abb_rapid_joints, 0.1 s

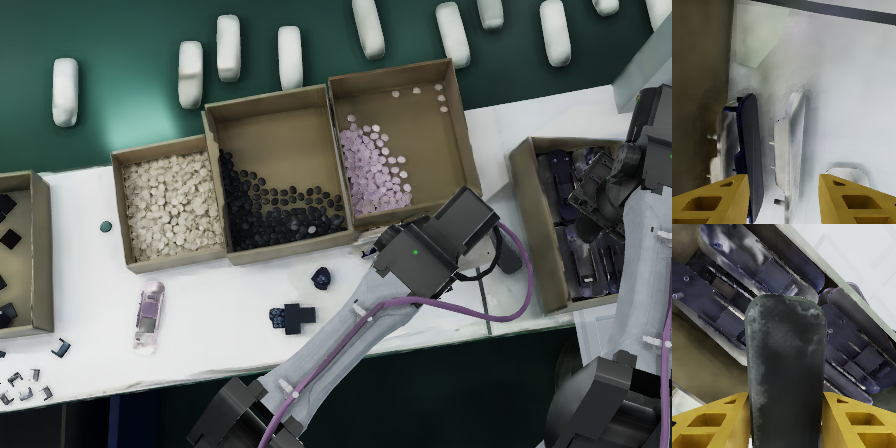R joints -26 110 99 -71 3 23, 349 -413 137, 9 -9 -99, -76 -65 -1, 31. L joints -53 140 129 -65 -7 27, 336 -182 67, 23 -12 -96, -96 -20 -21, 30. Camera 149 -44 1107, 23 -4 -97, -15 -99 0
T_ROB_R: MoveAbsJ [-26.5,110.4,98.6,-70.9,2.6,22.6], vmax, fine, tool0;
T_ROB_R: g_MoveTo 30.6;
T_ROB_L: MoveAbsJ [-52.7,140.3,128.9,-64.8,-6.8,27.0], vmax, fine, tool0;
T_ROB_L: g_MoveTo 30.0;

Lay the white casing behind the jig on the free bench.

T_ROB_R: MoveAbsJ [-26.6,110.5,98.0,-70.4,3.2,23.0], vmax, fine, tool0;
T_ROB_R: g_MoveTo 19.1;
T_ROB_L: MoveAbsJ [-52.9,141.4,129.4,-65.6,-7.4,27.0], vmax, fine, tool0;
T_ROB_L: g_MoveTo 29.9;
